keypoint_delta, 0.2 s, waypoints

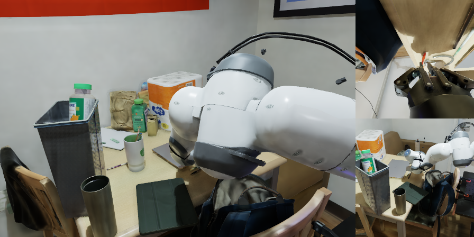R 199 555 880, 63 75 22, -35 1 94, 22. Camera 612, -1 37 93, 100 4 0

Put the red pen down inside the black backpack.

R506527505500499508502498499
